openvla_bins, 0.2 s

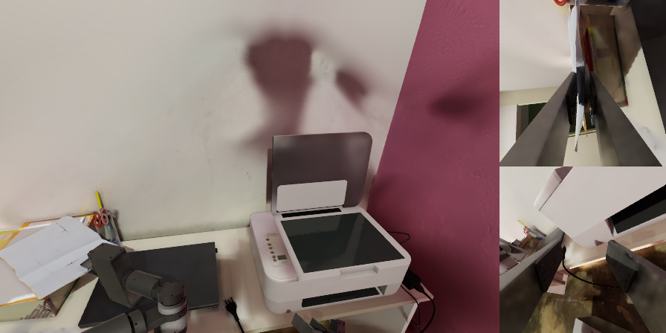R 132 369 557, -48 -5 88, 77 47 44, 51. L -443 273 655, -90 -2 43, 15 92 37, 11. Base. Camera 656, 1 -90 -43

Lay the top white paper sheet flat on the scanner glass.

128 128 128 128 128 128 152 129 127 128 127 130 128 0 128 128 128
